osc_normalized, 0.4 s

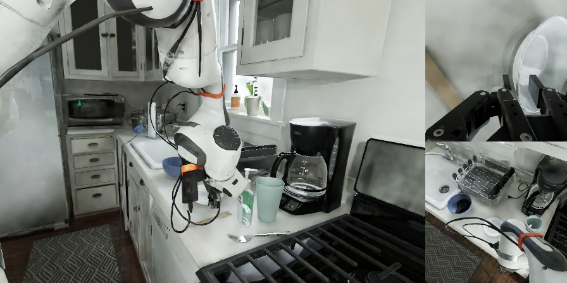R 590 -94 35, 50 39 -77, 60 48 64, 28. Camera -69 -463 408, 85 48 -22, 50 -87 4

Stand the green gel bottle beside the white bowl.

[0.010, -0.151, 0.529, -0.248, 0.240, 0.025, -0.46]
